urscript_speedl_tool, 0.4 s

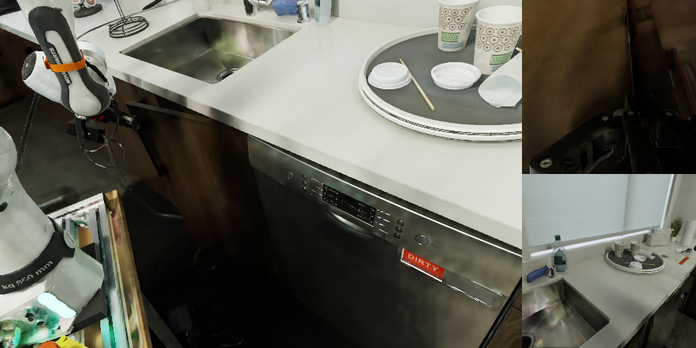R -484 558 895, 27 86 43, -86 1 51, 13. Camera 1207, -12 67 73, 98 17 0

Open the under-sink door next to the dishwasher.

speedl(in_tool([0.130, -0.018, -0.067, -0.16, 0.20, -0.34]), a=5)
rq_move(255)
